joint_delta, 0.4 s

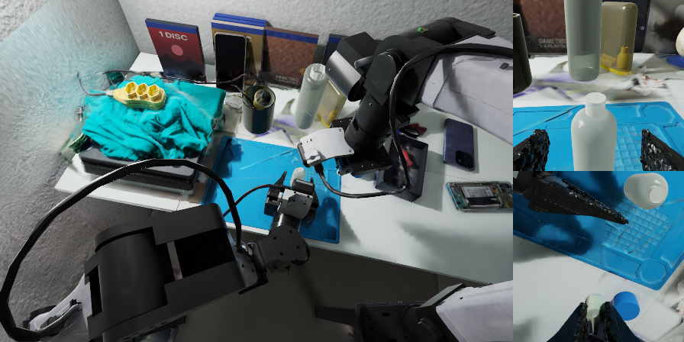R joints 25 96 82 -76 1 -76, 272 -185 132, 0 -1 -100, 98 18 0, 13. L joints -71 139 57 79 -51 -2, 289 -111 48, 94 -33 -4, -33 -94 1, 58. Camera 48 -1 549, 47 -3 -88, -4 -100 2

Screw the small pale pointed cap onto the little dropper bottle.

R500500500500500500487 L500505502487503500486
